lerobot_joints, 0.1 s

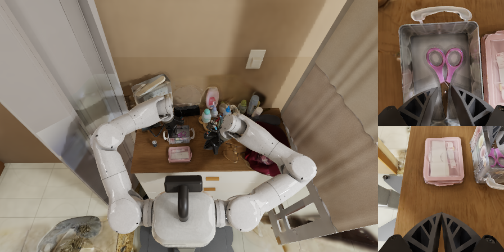R joints 15 -27 -14 -110 46 35 62, 369 -113 85, -2 50 -87, 100 5 0, 0. L joints -27 -68 38 -78 -61 33 -57, 482 61 50, 0 -21 -98, -100 1 -1, 28. Camera -160 -17 1104, 55 0 -83, 0 -100 0
{"right_j1.pos": 14.9, "right_j2.pos": -27.4, "right_j3.pos": -14.2, "right_j4.pos": -109.6, "right_j5.pos": 45.7, "right_j6.pos": 35.2, "right_j7.pos": 62.3, "right_grip.pos": 0, "left_j1.pos": -27.0, "left_j2.pos": -67.9, "left_j3.pos": 38.3, "left_j4.pos": -78.0, "left_j5.pos": -60.6, "left_j6.pos": 32.7, "left_j7.pos": -57.2, "left_grip.pos": 31}

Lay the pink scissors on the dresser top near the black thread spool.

{"right_j1.pos": 14.9, "right_j2.pos": -27.4, "right_j3.pos": -14.2, "right_j4.pos": -109.6, "right_j5.pos": 45.7, "right_j6.pos": 35.2, "right_j7.pos": 62.3, "right_grip.pos": 0, "left_j1.pos": -26.2, "left_j2.pos": -67.8, "left_j3.pos": 38.4, "left_j4.pos": -78.0, "left_j5.pos": -60.5, "left_j6.pos": 32.6, "left_j7.pos": -56.6, "left_grip.pos": 27}
